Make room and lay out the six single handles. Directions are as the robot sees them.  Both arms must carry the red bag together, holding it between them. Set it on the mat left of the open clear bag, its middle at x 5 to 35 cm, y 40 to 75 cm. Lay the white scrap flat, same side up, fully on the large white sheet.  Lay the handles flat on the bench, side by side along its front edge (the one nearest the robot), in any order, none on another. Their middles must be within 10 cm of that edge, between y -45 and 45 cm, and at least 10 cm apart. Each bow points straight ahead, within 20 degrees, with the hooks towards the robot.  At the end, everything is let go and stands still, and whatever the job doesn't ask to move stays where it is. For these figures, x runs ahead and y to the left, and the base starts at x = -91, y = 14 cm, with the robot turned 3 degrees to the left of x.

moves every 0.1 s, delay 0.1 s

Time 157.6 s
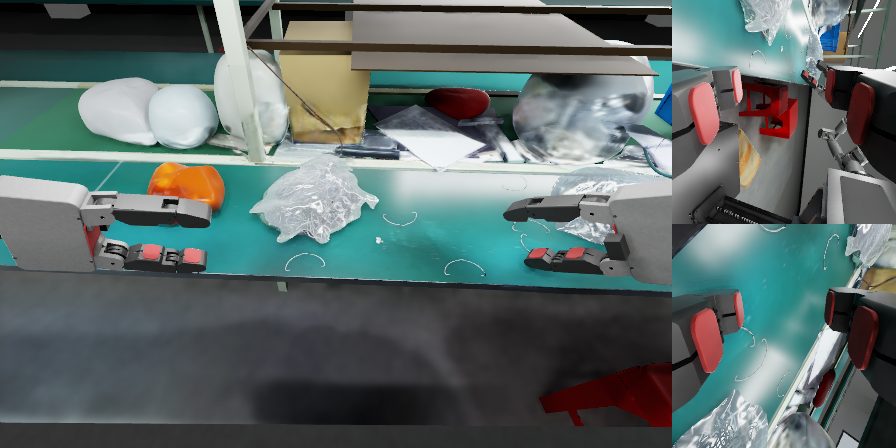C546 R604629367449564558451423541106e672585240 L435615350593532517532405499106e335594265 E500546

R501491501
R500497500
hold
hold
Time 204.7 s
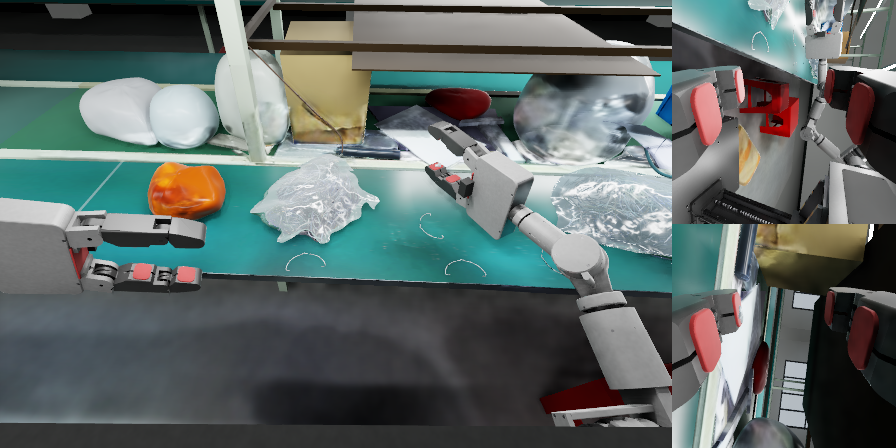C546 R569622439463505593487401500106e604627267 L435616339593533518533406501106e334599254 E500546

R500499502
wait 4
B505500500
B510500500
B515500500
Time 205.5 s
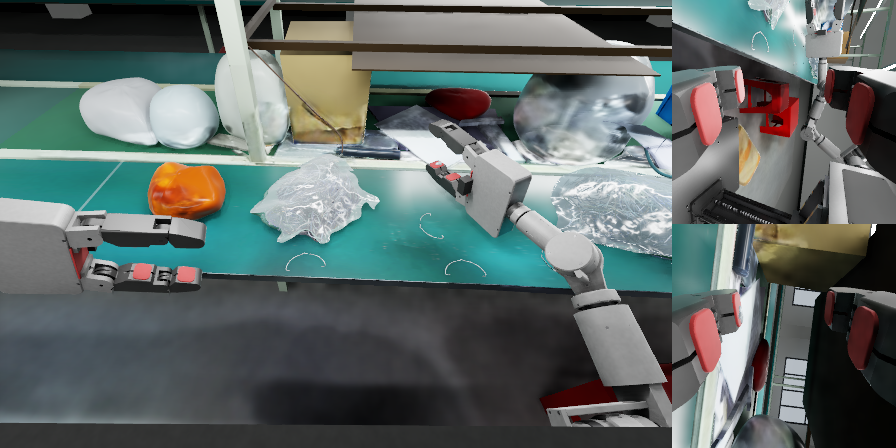C546 R568622439464505593487401500106e603627269 L435616339593533518533406501106e334599255 E500546

B519500500
B520500500
B520500500
B520500500
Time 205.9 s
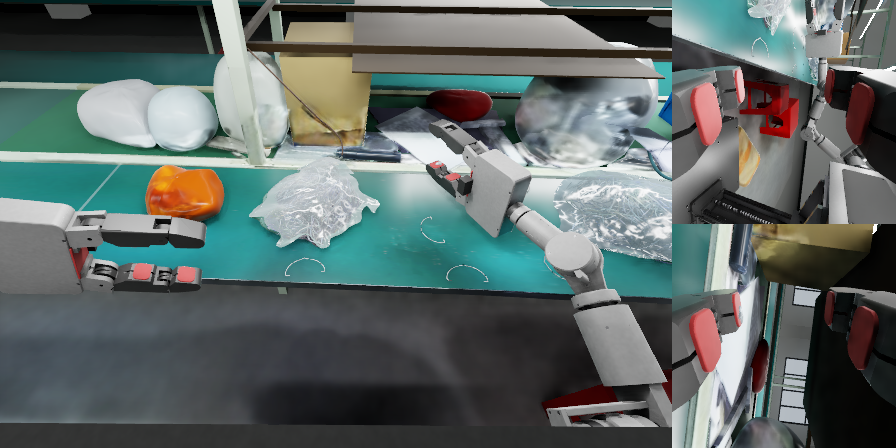C546 R569628442462505592487401500106e607633271 L437622340592533519533406501106e338605254 E500546

B520500500
B520500500
B520500500
B520500500
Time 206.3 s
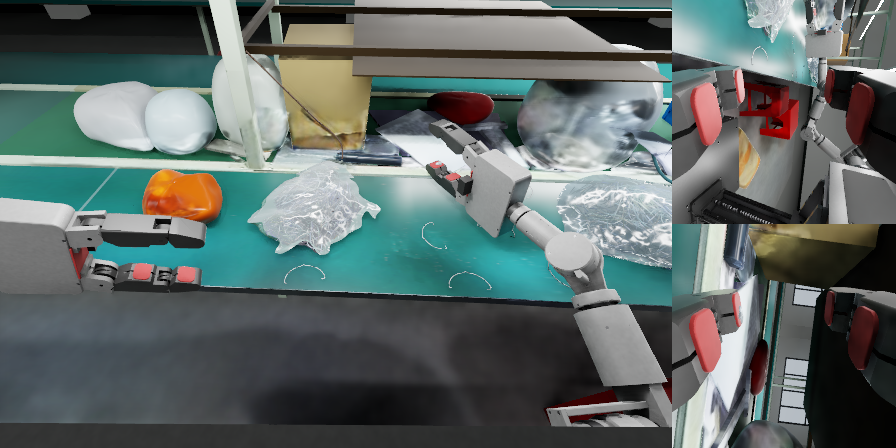C547 R567624440462505592487401500106e605629270 L435618337592533520533406501106e337601251 E500546

B520500500
B520500500
B520500500
B520500500
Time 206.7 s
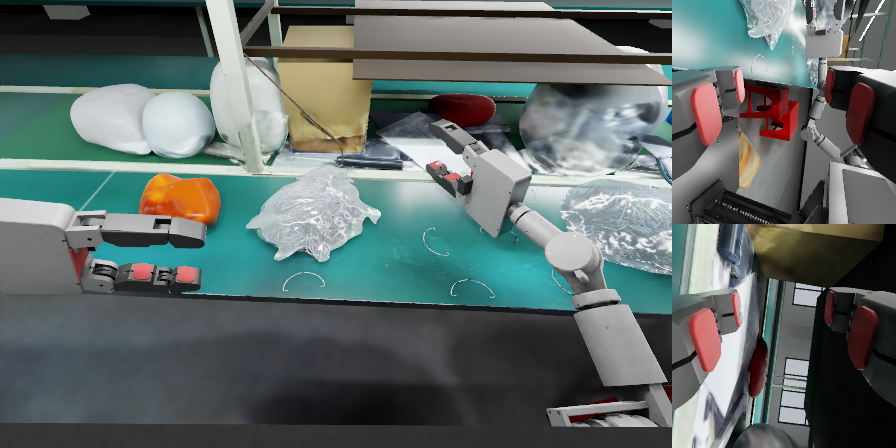C546 R571625441463505593487401500106e607629271 L438618340593533519533406501106e338601255 E500546

B520500500
B520500500
B520500500
B520500500
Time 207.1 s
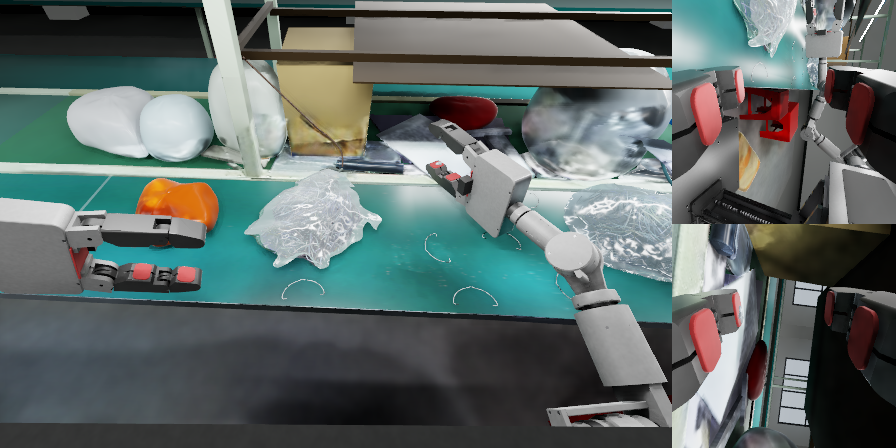C546 R569623442462505592487401500106e607627272 L437616339592533520533406501106e339599253 E500546

B520500500
B520500500
B520500500
B520500500
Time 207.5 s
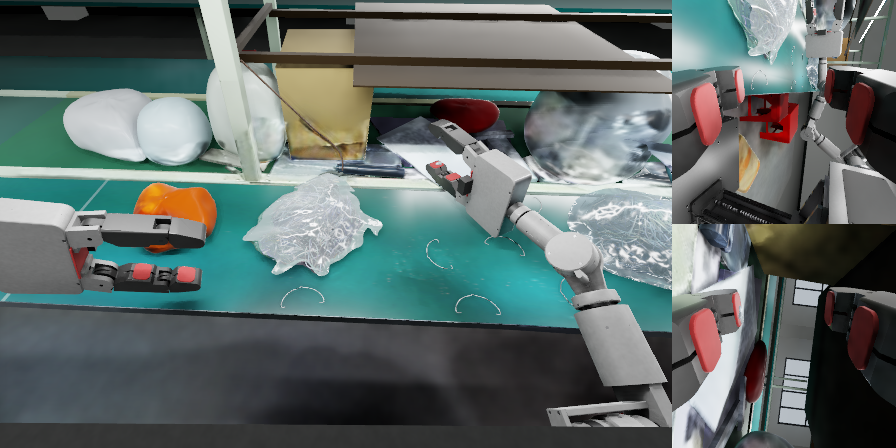C546 R570620448463505593487401500106e605625276 L436614347593533518533406501106e336597262 E500546

B515500500
B510500500
B506500500
hold
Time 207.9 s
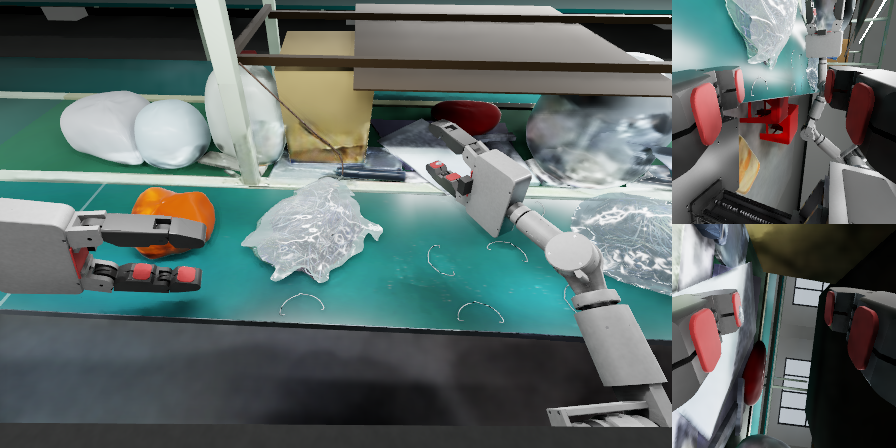C546 R569624443464505593487401500106e604628272 L436617343593533518533406501106e335600258 E500546

hold
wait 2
R500501500501500498500
R500502500501499496500
R500504500501499494500
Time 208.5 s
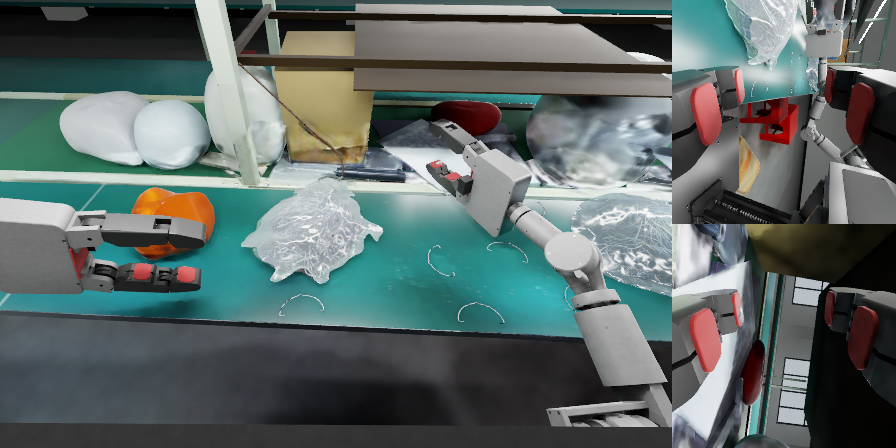C546 R569624443463505593486401500106e605628272 L436617343593533518533406501106e335600258 E500546

R501506500501499492500
R500507500502499491500
R501506501502500491500
R500505500501500493500
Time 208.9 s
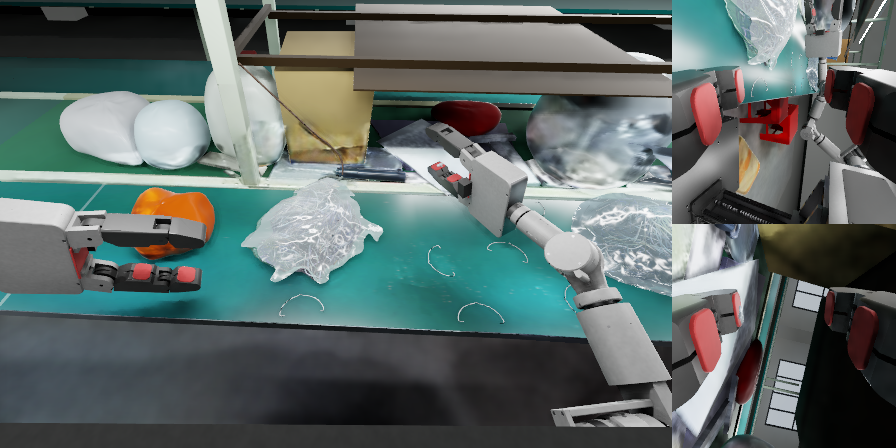C546 R570626443463508593474404498106e606628272 L436617343593533518533406501106e335600258 E500546

R501503500501500495500
hold
hold
hold
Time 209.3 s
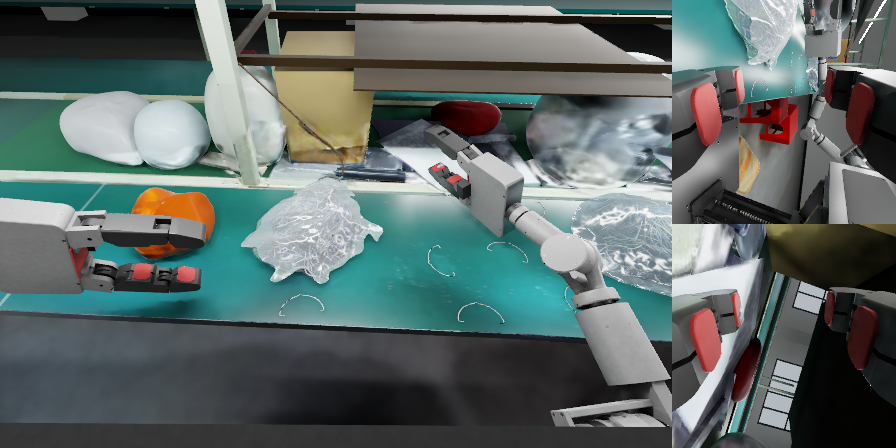C546 R569627443463508593471404497106e607628273 L436617343593533518533406501106e335600258 E500546

hold
R554495519506507484500
R608491537511514468500
R592487529508512473500
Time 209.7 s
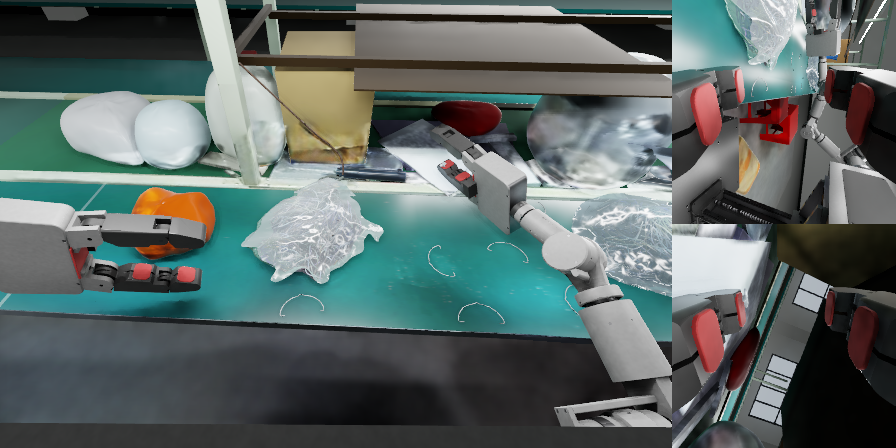C546 R591626451475508596449414494106e610626274 L436617343593533518533406501106e335600258 E500546

R548487514504506486500e505494509
R515494505501502495500
R504497501
hold
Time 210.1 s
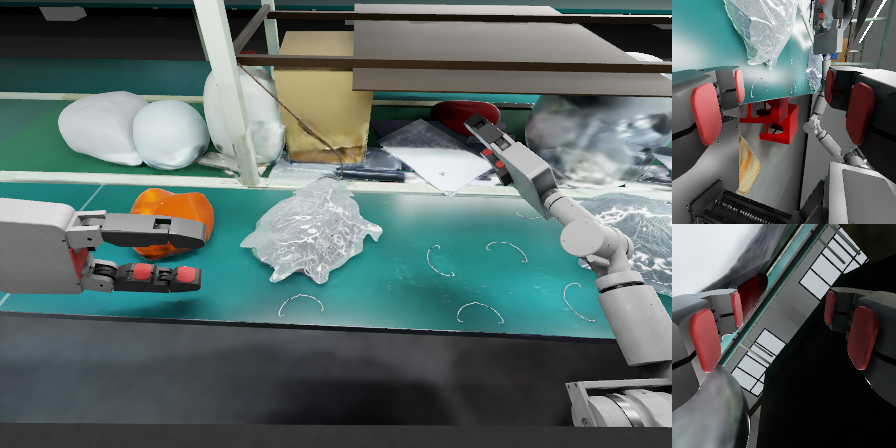C546 R603623454481508598439421495106e613624278 L436617343593533518533406501106e335600258 E500546

hold
hold
hold
R503497487
R505494475
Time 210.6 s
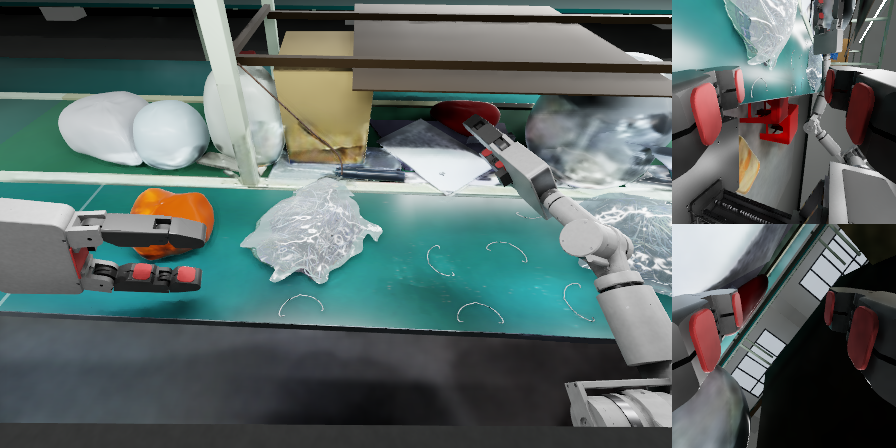C546 R603623452481509598439421495106e611625276 L435617343593533518533406501106e335600258 E500546

R519495463493506505500
R532496456487512511500
R544499457482517514500
R549501461479519516500
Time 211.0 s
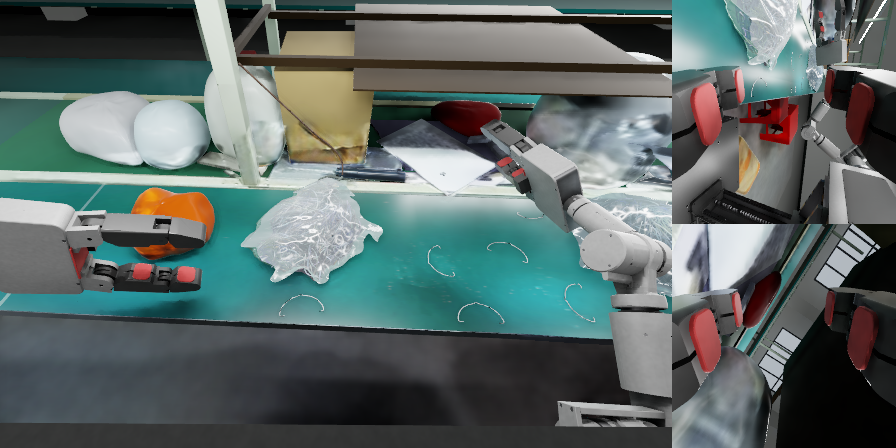C546 R614621435493523597451414516106e603627274 L436617343593533518533406501106e335600258 E500546

R549500466479519517500
R545497470479519517500
R543498478479519516500
R544497485480519516500
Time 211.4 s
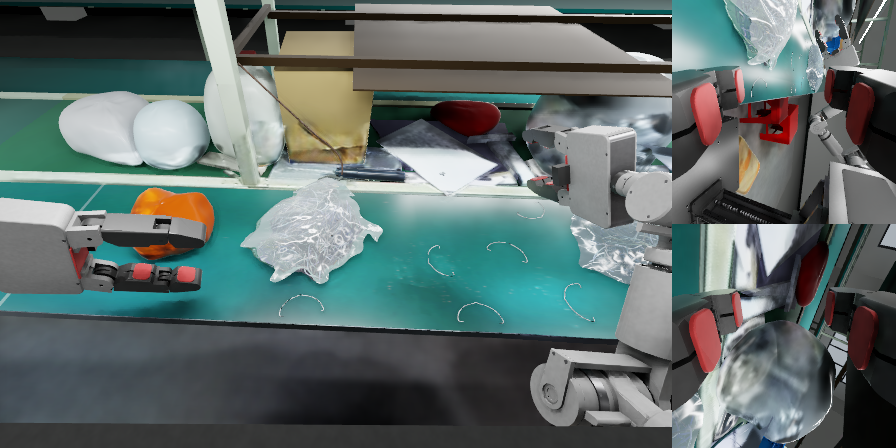C546 R632621423509552585482417552106e600616289 L436617343593533518533406501106e335600258 E500546

R545513490483516514500e528455538
R545528493486513512500e532469521
R528531496492507506500
R512525498498502502500
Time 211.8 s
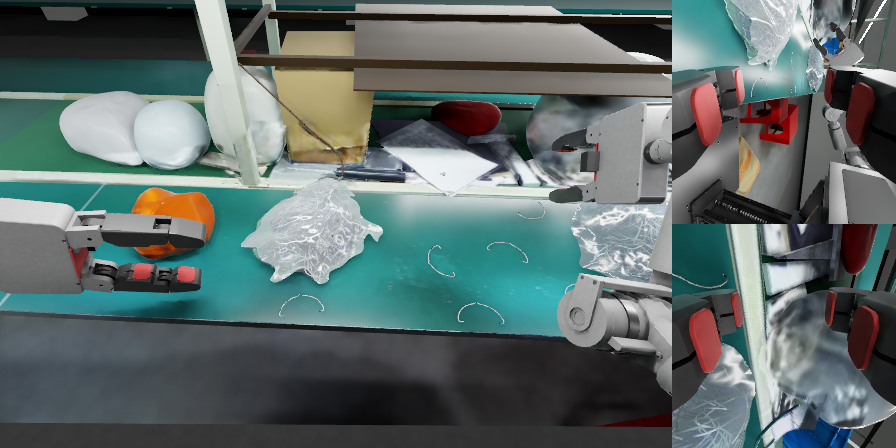C546 R649630420514570571507428569106e608603301 L436617343593533518533406501106e335600258 E500546

R502516500
R500509500
R500504500e508504495
R500502500e510504495
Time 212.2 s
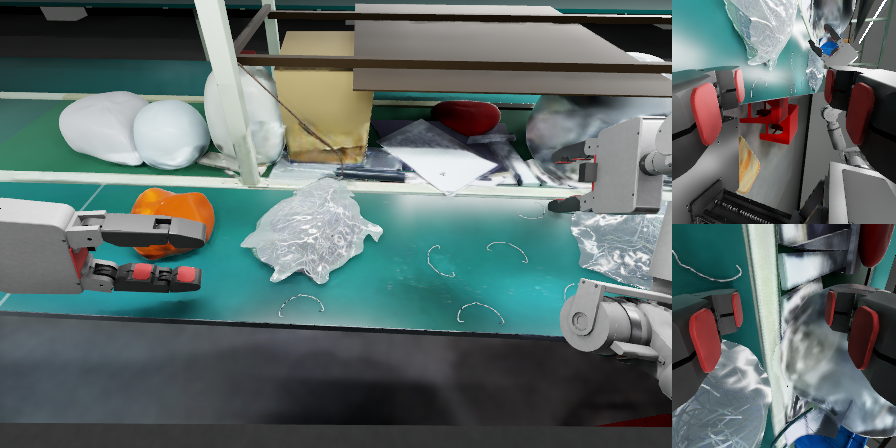C546 R649635420513570571506428569106e609605300 L436617343593533518533406501106e335600258 E500546

hold
hold
hold
hold
